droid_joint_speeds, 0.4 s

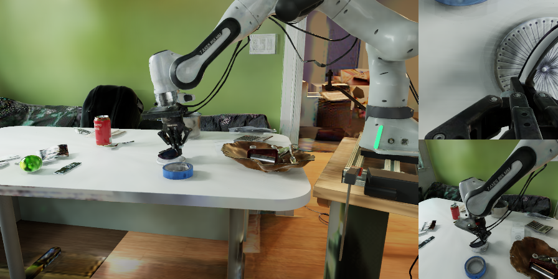R joints 24 52 4 -80 -4 125 108, 611 305 33, -14 -7 -99, 97 17 -15, 6. Camera -30 1141 352, 51 -83 -25, -85 -52 0

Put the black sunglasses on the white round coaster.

[0.00, 0.03, 0.00, 0.02, 0.00, 0.00, -0.01, 1.00]
